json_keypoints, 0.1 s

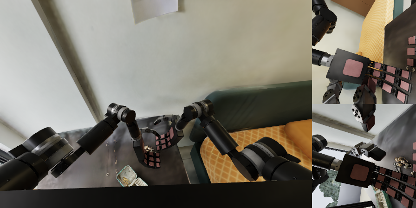R 578 -12 187, 79 49 -36, -58 39 -72, 117, tips -37 84 168, 71 208 224, 68 235 199, 67 256 168. L 505 -34 159, 72 -39 -58, 70 44 56, 117, tips -34 -91 164, 56 -217 211, 51 -241 183, 49 -259 151. Base. Camera 104 1 924, 69 -3 -73, -3 -100 1
{"right": {"points": [483.8, -71.5, 230.6, 618.0, -38.9, 236.1, 539.0, 14.6, 137.7], "thumb": [-36.9, 83.9, 168.1], "index": [71.4, 207.7, 224.3], "middle": [68.3, 235.2, 199.4], "ring": [66.9, 255.7, 168.2]}, "left": {"points": [419.3, 12.6, 228.8, 553.2, -3.2, 197.9, 457.6, -64.2, 120.3], "thumb": [-34.0, -91.4, 163.7], "index": [55.6, -217.4, 211.0], "middle": [51.2, -241.0, 183.4], "ring": [49.3, -259.2, 151.2]}, "base": [0.0, 0.0, 0.000]}

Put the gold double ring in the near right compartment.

{"right": {"points": [479.1, -69.7, 243.9, 613.2, -37.0, 249.3, 534.1, 16.4, 151.0], "thumb": [-37.3, 84.0, 167.7], "index": [72.1, 207.6, 224.2], "middle": [68.8, 234.7, 198.9], "ring": [66.3, 255.2, 167.9]}, "left": {"points": [414.1, 14.7, 242.9, 548.0, -0.7, 212.2, 452.6, -62.0, 134.5], "thumb": [-34.2, -91.1, 164.1], "index": [55.6, -217.4, 210.9], "ring": [49.5, -259.1, 151.1]}, "base": [-0.2, 0.1, 0.000]}
